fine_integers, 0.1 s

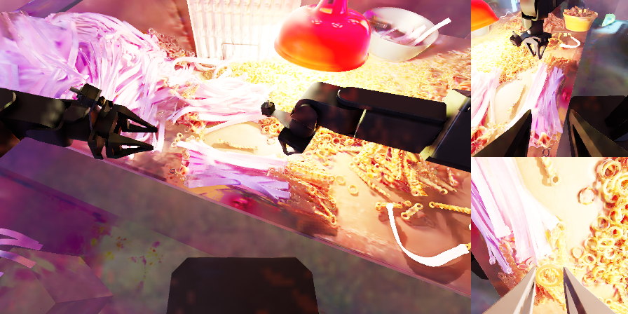R 522 -121 106, 3 6 -100, 81 -59 -2, 29. L 471 202 226, 0 -94 -34, -100 0 -1, 41. Base. Camera 219 27 578, 50 0 -86, -1 -100 0
52152,-12053,10617,-27583,-14052,-836,2900,47055,20221,22600,14522,-14627,10326,4117,0,0,0

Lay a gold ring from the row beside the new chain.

55776,-7791,9812,-27612,-14025,-845,1027,47052,20221,22587,14522,-14627,10325,4174,0,0,2
